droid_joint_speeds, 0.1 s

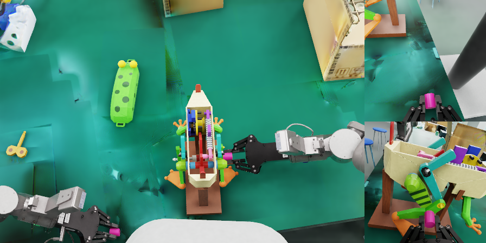R joints 65 48 -110 -70 55 -46 40, 412 -78 82, 6 97 -25, 97 0 23, 17. L joints -69 72 117 -90 -44 -26 -52, 266 208 19, -15 -80 -57, -99 12 9, 17. Camera 7 -6 1010, 48 3 -88, -4 -100 -6

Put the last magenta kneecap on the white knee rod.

[0.00, 0.00, 0.00, 0.00, 0.00, 0.00, 0.00, 1.00, -0.22, -0.08, -0.13, -0.14, -0.17, 0.35, 0.00, 0.95]
